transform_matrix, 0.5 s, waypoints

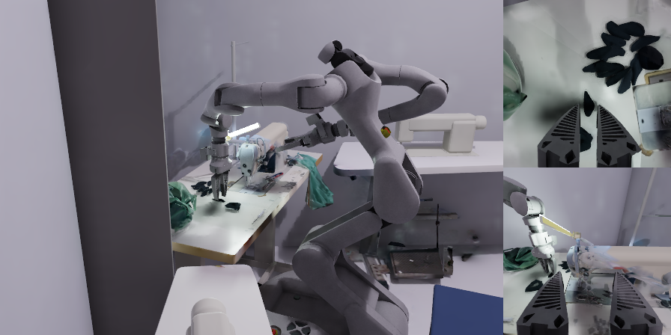R 282 -259 210, 93 1 -37, 2 -100 1, 119. L 487 -34 28, 1 0 -100, -22 -98 -1, 40. Camera -327 1667 840, 34 -87 -34, -93 -37 0
right matrix: 0.374 0.016 0.927 0.282 0.011 -1.000 0.012 -0.259 0.927 0.006 -0.375 0.210; gripper: 0.119
left matrix: 0.977 -0.215 0.006 0.487 -0.215 -0.977 0.004 -0.034 0.005 -0.005 -1.000 0.028; gripper: 0.040

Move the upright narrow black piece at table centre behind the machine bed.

left matrix: 0.975 -0.220 0.007 0.490 -0.220 -0.975 0.005 -0.034 0.006 -0.006 -1.000 0.017; gripper: 0.041
